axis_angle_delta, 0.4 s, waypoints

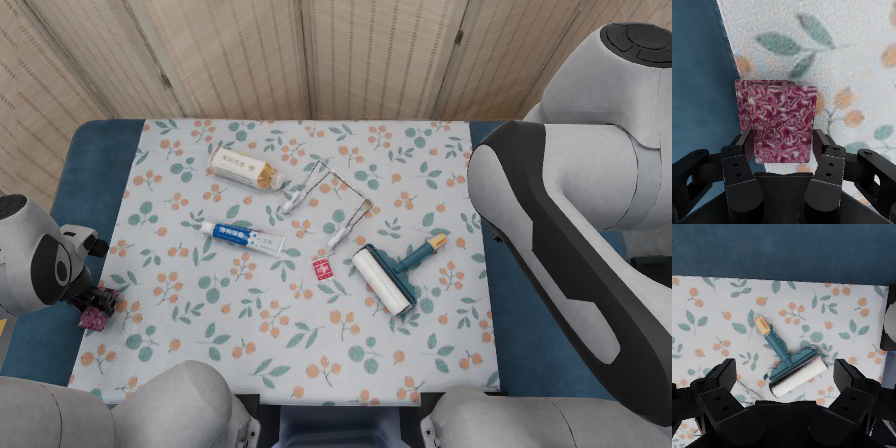R 329 -250 312, 0 1 -100, -100 0 0, 85. L 233 521 42, -27 6 -96, -21 -98 0, 52. Camera 66 3 884, 39 0 -92, -1 -100 -1

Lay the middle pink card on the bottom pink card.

left position: 0.0 1.3 -0.9; rotation: 0.01 0.81 -0.59 0.2; gripper: 4.2
